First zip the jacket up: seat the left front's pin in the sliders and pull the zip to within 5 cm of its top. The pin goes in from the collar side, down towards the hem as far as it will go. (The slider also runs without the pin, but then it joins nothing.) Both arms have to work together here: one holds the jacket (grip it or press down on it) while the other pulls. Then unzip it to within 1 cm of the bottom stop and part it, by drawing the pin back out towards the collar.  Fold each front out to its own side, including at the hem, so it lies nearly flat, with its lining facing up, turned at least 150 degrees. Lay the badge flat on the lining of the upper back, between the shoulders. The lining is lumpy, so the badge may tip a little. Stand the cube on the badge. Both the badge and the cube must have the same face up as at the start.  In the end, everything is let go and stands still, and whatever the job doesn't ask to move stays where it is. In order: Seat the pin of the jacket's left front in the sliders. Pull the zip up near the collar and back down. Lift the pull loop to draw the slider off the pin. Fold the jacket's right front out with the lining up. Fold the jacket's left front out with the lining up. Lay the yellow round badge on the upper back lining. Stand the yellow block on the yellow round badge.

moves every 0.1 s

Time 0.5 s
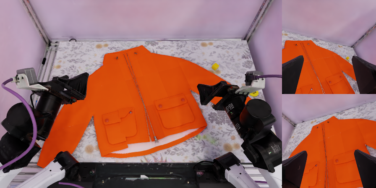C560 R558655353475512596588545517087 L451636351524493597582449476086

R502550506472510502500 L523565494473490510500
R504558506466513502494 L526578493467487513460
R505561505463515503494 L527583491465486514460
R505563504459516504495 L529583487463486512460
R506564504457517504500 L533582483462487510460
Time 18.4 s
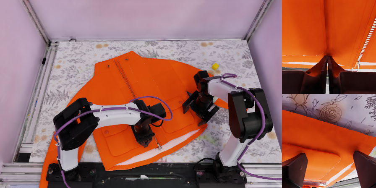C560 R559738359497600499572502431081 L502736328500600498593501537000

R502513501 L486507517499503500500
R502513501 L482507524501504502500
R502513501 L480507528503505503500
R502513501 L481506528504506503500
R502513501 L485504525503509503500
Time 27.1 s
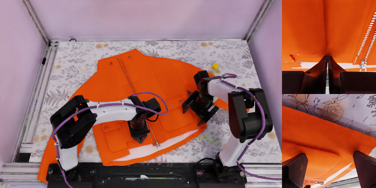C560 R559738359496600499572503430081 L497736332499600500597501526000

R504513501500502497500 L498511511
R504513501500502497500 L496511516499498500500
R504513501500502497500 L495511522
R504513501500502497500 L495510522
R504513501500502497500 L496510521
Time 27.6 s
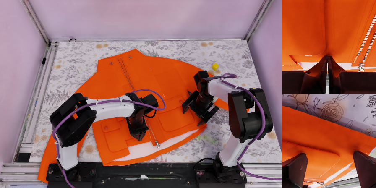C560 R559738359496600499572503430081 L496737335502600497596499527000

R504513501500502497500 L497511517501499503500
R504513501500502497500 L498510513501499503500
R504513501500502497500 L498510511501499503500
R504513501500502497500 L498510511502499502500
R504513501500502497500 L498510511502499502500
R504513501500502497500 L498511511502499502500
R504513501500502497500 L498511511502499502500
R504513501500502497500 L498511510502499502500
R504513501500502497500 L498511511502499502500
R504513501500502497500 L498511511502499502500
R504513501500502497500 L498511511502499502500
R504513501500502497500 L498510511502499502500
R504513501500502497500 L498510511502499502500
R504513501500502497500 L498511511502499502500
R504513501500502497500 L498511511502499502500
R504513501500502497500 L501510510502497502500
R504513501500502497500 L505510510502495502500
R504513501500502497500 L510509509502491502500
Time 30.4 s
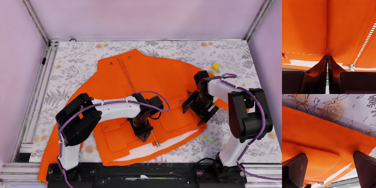C560 R559738359496600499572503430081 L501737334498600496592503539000

R504513501500502497500 L509507502503497499500
R504513501500502497500 L509508502502497499500
R504513501500502497500 L509508502502497499500
R504513501500502497500 L509507502502497499500
R504513501500502497500 L508507502502497499500
R504513501500502497500 L508507502502498499500
R504513501500502497500 L508507502502498499500
R504513501500502497500 L508508502502498499500
R504513501500502497500 L508508502502498499500
R504513501500502497500 L508507502502498499500
R504513501500502497500 L508507502502498499500
R504513501500502497500 L508508502502498499500
R504513501500502497500 L509507498
R504513501500502497500 L510507493502499499500
R504513501500502497500 L511508486502500499500
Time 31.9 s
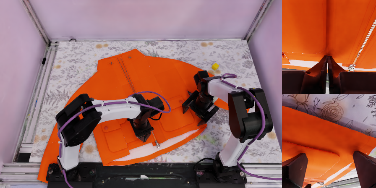C560 R559738359496600499572503430081 L501736334497600499592503539000

R504513501500502497500 L512508479501501498500
R504513501500502497500 L511508479
R504513501500502497500 L509508482
R504513501500502497500 L504508494
R504513501500502497500 L502508496499497500500
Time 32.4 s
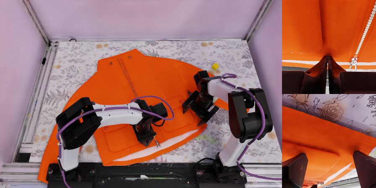C560 R559738359496600499572503430081 L504737329499600500593501537000

R504513501500502497500 L502505496
R504513501500502497500 L501502497
R504513501500502497500 L500489499
R504513501500502497500 L499477500498499500500
R504513501500502497500 L500474501500499500529
R504513501500502497500 L502472501501499500529
R504513501500502497500 L510475499509500501525
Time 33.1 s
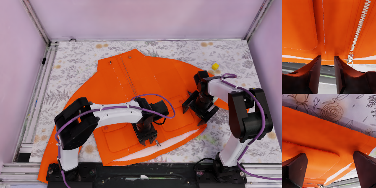C560 R559738359496600499572503430081 L505733329500600501593500537025

R504513501500502497500 L508485494515500507506
R504513501500502497500 L516488492525500511500
R504513501500502497500 L526488497533499511500
R504513501500501497500 L528490502539496513500
R504513501500502497500 L524495505542494514500
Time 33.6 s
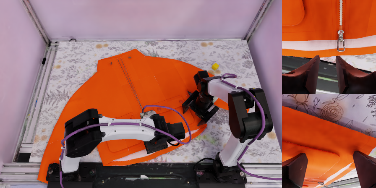C560 R559738359496600499572503430081 L514731321490595529595501530028

R504513501500502497500 L517495508540493514500
R504513501500502497500 L512492511537493512500
R504513501500502497500 L505490516528494508500
R504513501500502497500 L499490519521494506500
R504513501500502497500 L494495521514495504500
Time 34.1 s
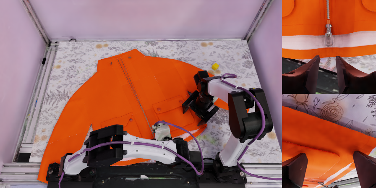C560 R559738359496600499572503430081 L519733320478579557594502533028

R504513501500502497500 L495499520510497502500
R504513501500502497500 L497500516507498501500
R504513501500501497500 L497499514506498501500
R504513501500502497500 L496500513505498501500
R504513501500502497500 L496500512505498502500
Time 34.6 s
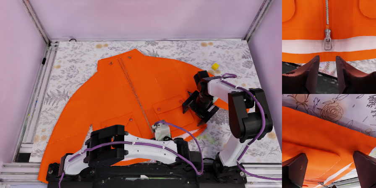C560 R559738359496600499572503430081 L519732322478577559594501533028

R504513501500502497500 L496500512504498502500
R504513501500502497500 L496499512504498501500
R504513501500501497500 L496500510504498501500
R504513501500501497500 L497500507503499501500
R504513501500502497500 L497501502
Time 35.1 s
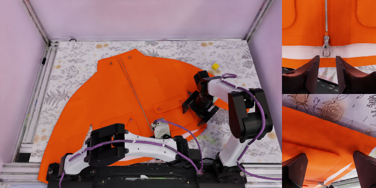C560 R559738359496600499572503430081 L518732325477575562594500535028

R504513501500502497500 L497501500
R504513501500501497500 L498501499
R504513501500502497500 L499500499
R504513501500502497500
R504513501500501497500
R504513501500502497500
R504513501500502497500
R504514501500502497500 L498502502
R504515501500501497500 L498504505
R504516501500501497500 L497507508
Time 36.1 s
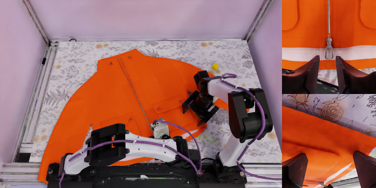C560 R559738359496600499572503430081 L517733325475574562594502535028

R504517501500502497500 L498507511
R504517501500502497500 L501505509
R504517501500502497500 L504502506
R504517501500501497500 L507499503
R504517501500501497500 L507498502
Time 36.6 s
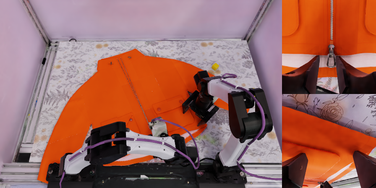C560 R559738359496600499572503430081 L515735327474574562593502536028

R504517501500502497500 L506498502500501498479
R504517501500502497500 L506498502500501498479
R504517501500502497500 L505498502500501498486
R504517501500502497500 L503498501499501499494
R504517501500501497500 L503498501499501499494
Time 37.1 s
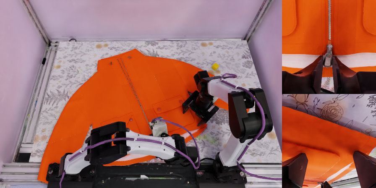C560 R559738359496600499572503430081 L516735327475574562593502536015

R504517501500501497500 L503498501500500499494
R504517501500501497500 L503498501
R504517501500502497500 L503498501
R504517501500502497500 L503498501
R504517501500502497500 L502498502
R504517501500502497500 L501496505
R504517501500501497500 L500495509
R504517501500501497500 L497494515
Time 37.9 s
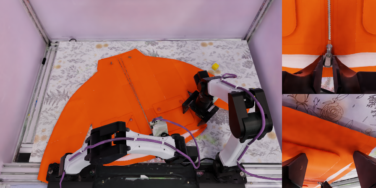C560 R559738359496600499572503430081 L516735328475575561594503535015

R504517501500502497500 L495493520
R504517501500502497500 L490493533
R504517501500501497500 L487492541502499497490
R504517501500501497500 L483491551504499497490
R504518500499501497500 L480491556505499498490
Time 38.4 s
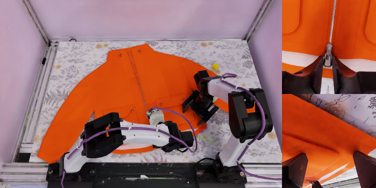C560 R559738360496600501572504430081 L513735338476578558593503535014

R504518499499502497500 L477492561505500499490
R504518497498502497500 L473493563506501501490
R505518496498501497500 L468493568506501503490
R506518495497501496500 L462493572506501505490
R507519494497501495500 L456494575505501507490
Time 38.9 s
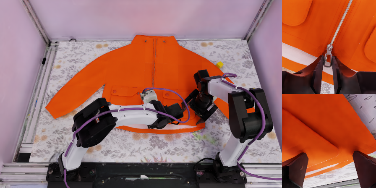C560 R558738361494600502571506430080 L510735357484582556595497532015

R508519493497501495500 L450491585508499508490
R508519493497501495500 L441489601511494508490
R510519494497501494500 L432492594507495513490
R513520493497500492500 L428495585504497518490
R516520491496499490500 L429501581502497519490
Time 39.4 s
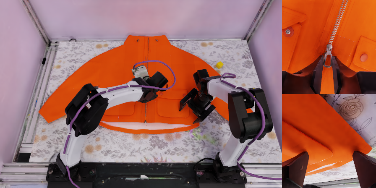C560 R554737363487599504570512430080 L504731390492579561594485531015

R521521489495500488500 L430505578502496519490
R525522488494501486500 L431503575501496518490
R528523486493503485500 L433503570501495517490
R530523484493503484500 L437502566501495515490
R531523484492503483500 L440503559500494514490
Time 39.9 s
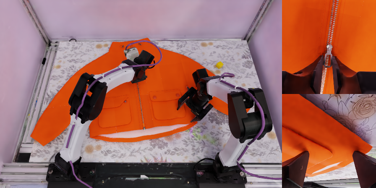C560 R552737364483598506571517431080 L491732416486578561595493531015

R532523483492503483500 L447502554500495511490
R532523482492502483500 L456500552501496509490
R532523483492502483500 L464500549501497507490
R532523482492502483500 L471501543501498505490
R532523482492502483500 L476502537500498504490
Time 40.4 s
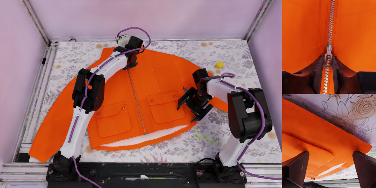C560 R552737364483598506570517431080 L479732436479576562594499533015

R532523482492502483500 L480503524499498503490
R532523482492502483500 L485503515
R532523482492501483500 L489503507
R532523482492501483500 L493503504
R531523482492501483500 L495502505
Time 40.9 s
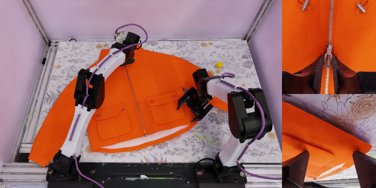C560 R552737364483598506570517431080 L475732440477576560594502533015

R531523482492501483500 L495503505
R532523482492501483500 L495502505
R531523482492501483500 L496502505
R531523482492501483500 L496502505
R531523482492501483500 L496501504
R531523482492501483500 L497500502
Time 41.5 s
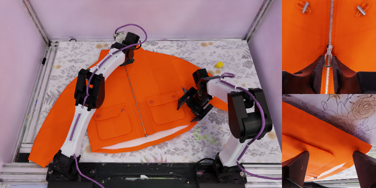C560 R552737364483598506570517431080 L475733440477576560594502534015

R531523482492501483500 L499499502
R531523482492501483500 L499499501
R531523482492501483500
R531523482492501483500
R531523482492501483500
R531523482492501483500
R531523482492501483500
R500500500500500500500 L500500500500500500490
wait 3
R501495500
R501489499
R501483499
R501478500
